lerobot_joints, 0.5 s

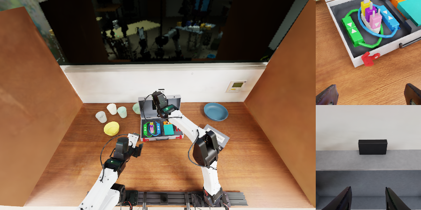R joints 35 118 110 -24 26 16, 526 28 271, 87 8 -48, 8 -100 -2, 32. L joints -11 48 24 -14 9 5, 272 169 134, 73 -31 -61, -37 -93 3, 65. Camera -75 20 878, 68 2 -74, 1 -100 -2
{"right_j1.pos": 34.8, "right_j2.pos": 117.7, "right_j3.pos": 109.9, "right_j4.pos": -23.8, "right_j5.pos": 26.3, "right_j6.pos": 15.7, "right_grip.pos": 34, "left_j1.pos": -11.1, "left_j2.pos": 47.7, "left_j3.pos": 24.3, "left_j4.pos": -13.8, "left_j5.pos": 9.2, "left_j6.pos": 5.5, "left_grip.pos": 69}

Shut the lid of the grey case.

{"right_j1.pos": 32.8, "right_j2.pos": 123.7, "right_j3.pos": 117.3, "right_j4.pos": -21.9, "right_j5.pos": 25.3, "right_j6.pos": 12.0, "right_grip.pos": 32, "left_j1.pos": -16.9, "left_j2.pos": 50.8, "left_j3.pos": 25.3, "left_j4.pos": -15.1, "left_j5.pos": -4.5, "left_j6.pos": -3.7, "left_grip.pos": 69}
